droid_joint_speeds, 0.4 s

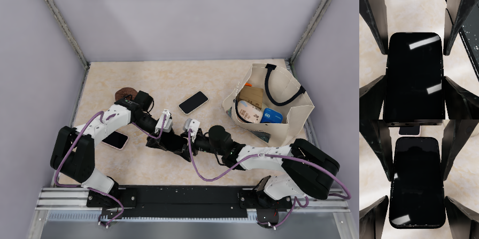R joints 53 79 25 41 -17 -2, 191 30 134, 31 92 -23, 94 -33 -5, 74. L joints -25 89 59 -49 59 76, 206 72 129, -29 -82 -50, -95 31 4, 75. Camera -163 -5 955, 49 4 -87, 1 -100 -4

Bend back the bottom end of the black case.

[-0.01, 0.00, 0.00, 0.00, -0.01, 0.00, 0.15, 0.00, 0.00, 0.00, 0.00, 0.00, 0.00, 0.31]
